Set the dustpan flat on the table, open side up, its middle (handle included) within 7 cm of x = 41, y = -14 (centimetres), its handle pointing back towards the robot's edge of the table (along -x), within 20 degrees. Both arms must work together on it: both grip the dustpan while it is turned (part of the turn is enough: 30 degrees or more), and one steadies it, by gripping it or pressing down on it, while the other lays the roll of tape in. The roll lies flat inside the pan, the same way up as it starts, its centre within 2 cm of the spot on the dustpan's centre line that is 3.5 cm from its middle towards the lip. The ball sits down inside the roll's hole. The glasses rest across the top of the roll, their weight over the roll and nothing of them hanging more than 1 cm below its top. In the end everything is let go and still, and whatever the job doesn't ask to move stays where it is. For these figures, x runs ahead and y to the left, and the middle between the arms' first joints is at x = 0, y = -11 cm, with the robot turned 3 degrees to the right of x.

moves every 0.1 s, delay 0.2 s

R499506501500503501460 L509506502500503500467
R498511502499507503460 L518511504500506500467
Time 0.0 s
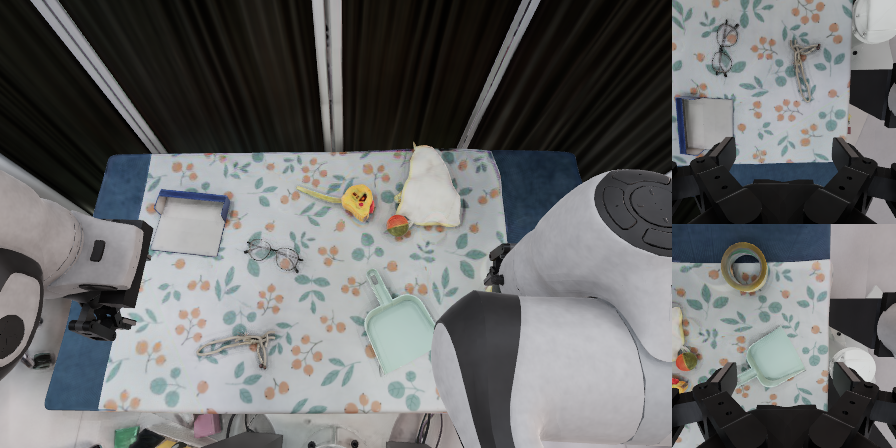C567 R553640275502600498498498400085e548555159 L428637284500600503495503400085e422555164

R498518504499509505460 L529518507500508500471
R499519505499510505463 L530519508500509500480
R498517504500509504472 L527517507499509500489
R497517503500509504482 L527516507499509500500
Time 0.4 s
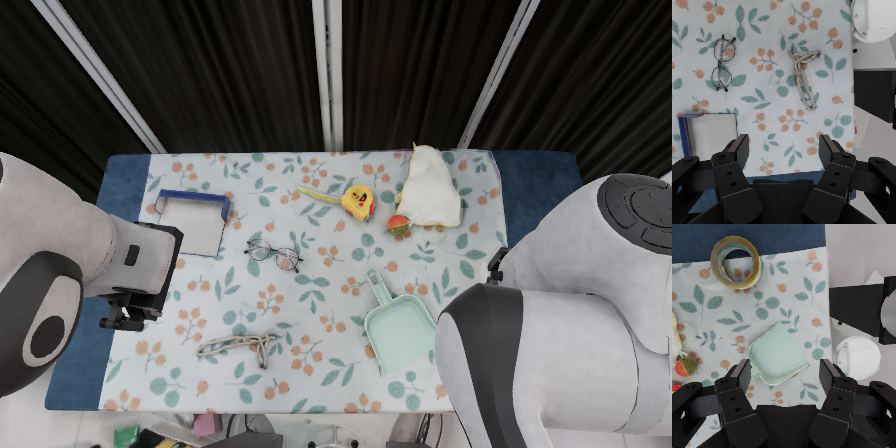C567 R552646276496600497486496401052e548553162 L438643286500600503483503401053e421553168

R497517504500510505491 L529517508500509500500
R498520504499510505500 L532518508500510500500
R499512504500506503500 L519512505500506499500
R498512504501506503500 L518511506500505499500
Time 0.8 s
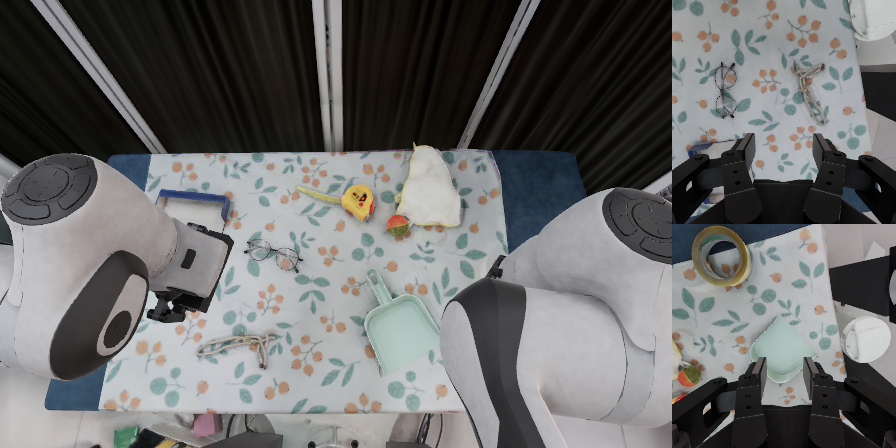C567 R551653277489599497472494404034e548552165 L450650289500600502469502405052e422550176

R498514503501509505500 L523513506500508500500
R498521503500511505500 L534520507499510500500
R499514503500507503500 L522513506499506500500
R497512504501506503500 L517510507500506500500
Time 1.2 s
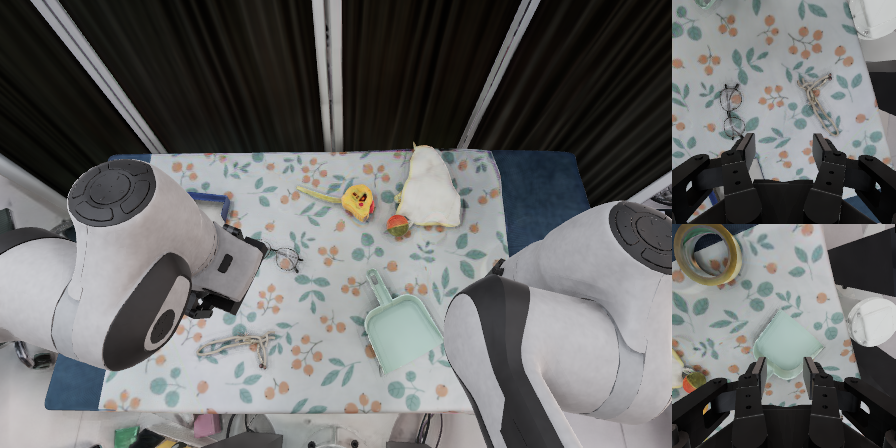C567 R550660278483599499461492408034e549551169 L460656291500600501459501409052e423548184

R497514504501509505500 L522512506500508500500
R498521504501510505500 L533520507500510500500
R499514504501506503500 L521515506499506500500
R497512504501506503500 L518511506500505500500
